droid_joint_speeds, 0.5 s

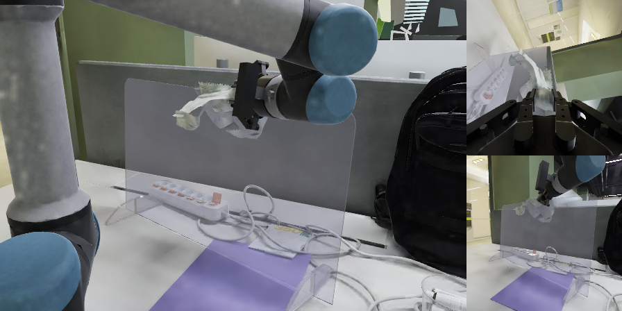R joints -234 -91 108 -39 -19 -236, 491 -52 410, 59 80 -12, 26 -4 96, 25. Camera -283 -409 555, 86 41 -31, 43 -90 0

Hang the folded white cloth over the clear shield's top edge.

[0.00, 0.02, 0.00, 0.06, 0.01, -0.14, 0.54]
